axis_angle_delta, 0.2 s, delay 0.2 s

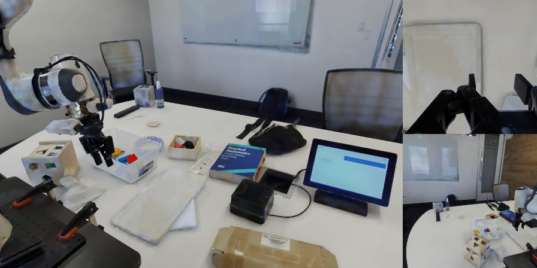R 361 20 191, -1 -21 -98, -1 98 -21, 53. Camera -61 -625 642, 76 47 -45, 52 -86 -3

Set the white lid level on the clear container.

position: -0.5 -1.0 0.6; rotation: 0.38 -0.22 0.90 1.8; gripper: 5.3
